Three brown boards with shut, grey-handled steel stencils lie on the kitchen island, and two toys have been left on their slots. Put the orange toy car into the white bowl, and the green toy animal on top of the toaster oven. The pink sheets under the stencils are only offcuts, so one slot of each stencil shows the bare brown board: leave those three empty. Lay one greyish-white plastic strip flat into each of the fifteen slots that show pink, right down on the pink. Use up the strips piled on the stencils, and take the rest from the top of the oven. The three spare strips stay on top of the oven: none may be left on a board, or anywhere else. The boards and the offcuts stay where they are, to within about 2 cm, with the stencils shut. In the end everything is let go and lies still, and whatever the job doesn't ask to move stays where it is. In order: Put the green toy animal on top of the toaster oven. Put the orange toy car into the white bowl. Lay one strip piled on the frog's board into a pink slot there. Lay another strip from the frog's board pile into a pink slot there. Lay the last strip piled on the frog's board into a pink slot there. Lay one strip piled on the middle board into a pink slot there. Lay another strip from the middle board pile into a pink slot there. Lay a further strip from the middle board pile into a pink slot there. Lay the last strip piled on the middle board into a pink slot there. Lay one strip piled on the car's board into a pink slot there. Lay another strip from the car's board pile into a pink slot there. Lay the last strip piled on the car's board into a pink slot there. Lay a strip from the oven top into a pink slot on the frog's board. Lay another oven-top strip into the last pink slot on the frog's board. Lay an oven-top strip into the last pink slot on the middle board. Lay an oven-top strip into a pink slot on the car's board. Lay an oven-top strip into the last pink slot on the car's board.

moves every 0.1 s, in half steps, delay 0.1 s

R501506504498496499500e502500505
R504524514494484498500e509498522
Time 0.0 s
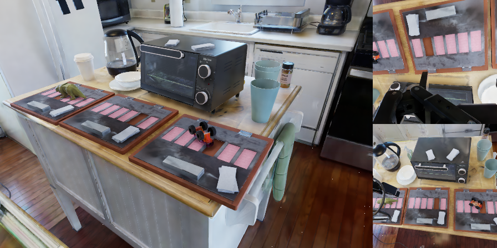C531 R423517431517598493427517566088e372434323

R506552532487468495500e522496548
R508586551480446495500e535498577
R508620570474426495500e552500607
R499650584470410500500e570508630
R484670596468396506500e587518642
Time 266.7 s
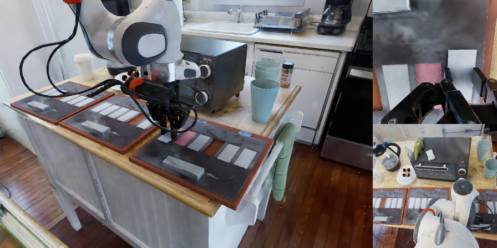C531 R485595394498600499418499557033e426447339

R516502533
R512502525
R507502515
R504502506
hold
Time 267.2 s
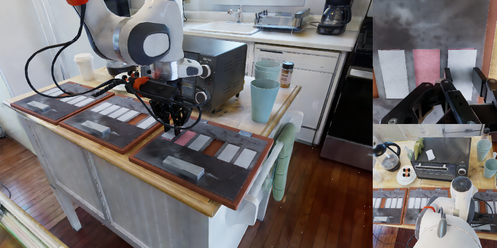C531 R487596398500600500417500555033e428449340

hold
R497496497
R497496497
R497496497
R497496497
R497496497
R497496497
R498496495
R498496495
R498496495
R498498495
R496500494498498499490
R496500494
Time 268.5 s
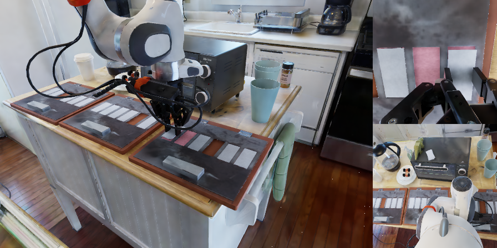C531 R488596399500600500417499555033e429449340

R496500494
R496500494
R496500494
R496500494
R497500497
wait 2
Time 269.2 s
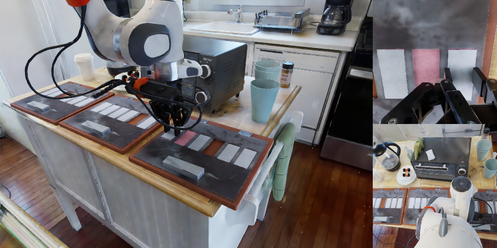C531 R487596398500600500416500555033e428449340

hold
hold
hold
R502502501
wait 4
R504502501
R503502503500498500490
R503502503
R502502505
R502502505
R503502503
R503500503
R503500503
R503500503
R503500503
hold
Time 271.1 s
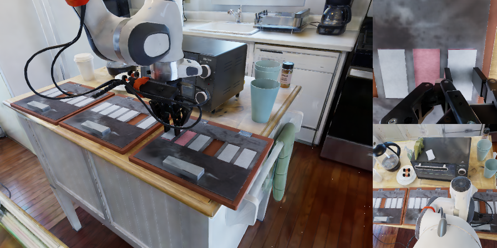C531 R487596398500600499416500554033e428449340

hold
hold
hold
R498504499502498501514
R499506497502498501511
R499504497502498501511
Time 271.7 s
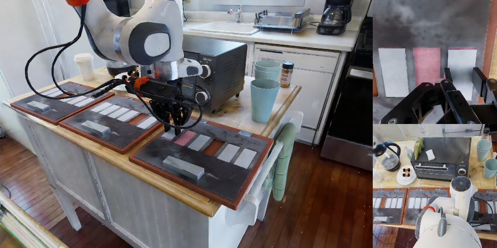C531 R487596398500600499416500554036e428449340

R501504498502500501506
hold
hold
hold
R500482500502500501522
R499464502502500501522
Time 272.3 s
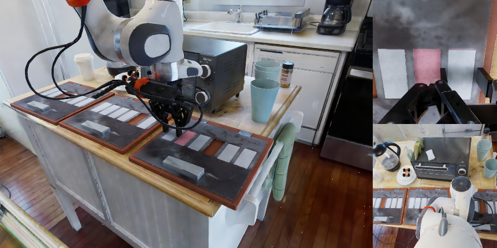C531 R487596398500600499416500554045e428449340

R490424518502498501519
R478386533500498500511
R463368553498494499500
R453368564497490497500
R444382570496488499500
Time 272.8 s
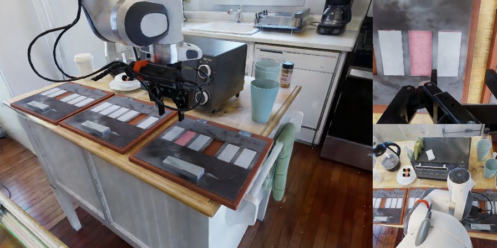C531 R487586403499600501415499552066e423446340

R442398571498488499500
R441410573497488501500
R444416576497486501500
R444416578497486501500
R445416581500486500500
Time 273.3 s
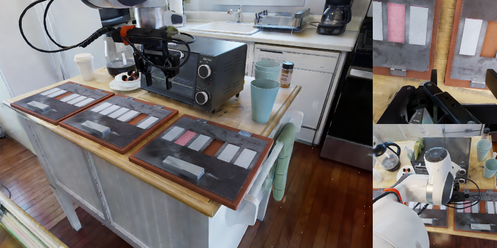C531 R477567420500600500410500544066e411440343

R445414581500488500500
R445414581499488502500
R445414581499488502500
R447414581499488502500
R446416583499490502500
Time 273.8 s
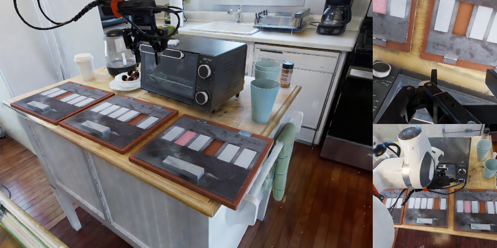C531 R468553437501600500406500534066e406439345

R446416583499490502500
R449420586499492502500
R454424592499492502500
R470438595499492502500
R486450597499492502500
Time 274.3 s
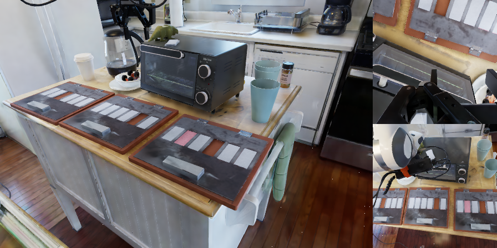C531 R459537452501600501403501525066e405440349

R498472575
R514484577499496504500
R525488582499496504500
R522492567
R529496571
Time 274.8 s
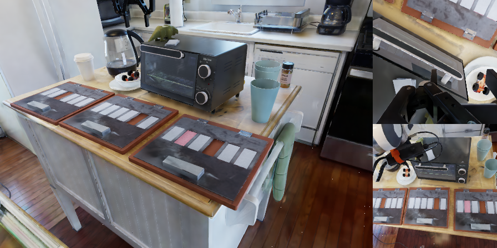C531 R459531465501600501402501517066e413445355

R534500569
R534500562497506501500
R531500559497506501500
R529502552497506501500
R526500547497506501500
